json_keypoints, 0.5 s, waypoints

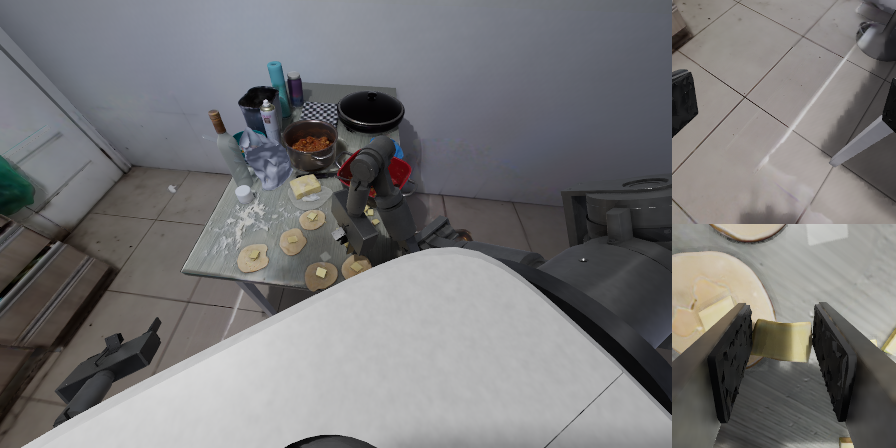R 357 -227 82, 3 7 -100, 100 0 3, 30. L 436 431 -24, 76 0 -65, 0 -100 0, 94. Base. Head -27 55. Camera 55 -30 715, 51 -26 -82, -46 -89 0
{"right": {"points": [354.3, -234.4, 201.9, 332.4, -226.5, 81.6, 382.3, -226.6, 82.8]}, "left": {"points": [345.3, 431.3, 54.4, 436.2, 374.0, -23.6, 436.4, 487.6, -24.0]}, "base": [0.0, 0.0, 0.000], "head": [-0.477, 0.957]}

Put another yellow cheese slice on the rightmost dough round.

{"right": {"points": [335.7, -244.8, 190.4, 318.6, -236.5, 69.8, 363.9, -240.5, 71.7]}, "left": {"points": [345.3, 431.3, 54.1, 436.3, 374.0, -23.8, 436.4, 487.7, -24.2]}, "head": [-0.474, 0.956]}
